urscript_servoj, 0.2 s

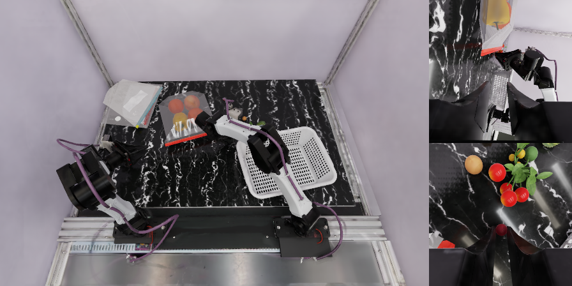R joints 44 138 110 -60 45 76, 397 -55 23, 51 -50 -70, -58 -80 15, 16. L joints 37 91 28 16 71 -45, 295 321 103, 75 -61 -24, 19 -14 97, 26. Camera -176 13 948, 51 1 -86, 0 -100 -1
servoj([0.7606, 2.4140, 1.9222, -1.0536, 0.7816, 1.3194]) # right
rq_move(209) # right
servoj([0.6529, 1.5949, 0.4819, 0.2861, 1.2405, -0.7853]) # left
rq_move(179) # left

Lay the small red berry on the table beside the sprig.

servoj([0.7604, 2.4122, 1.9092, -1.0532, 0.8252, 1.3583]) # right
rq_move(228) # right
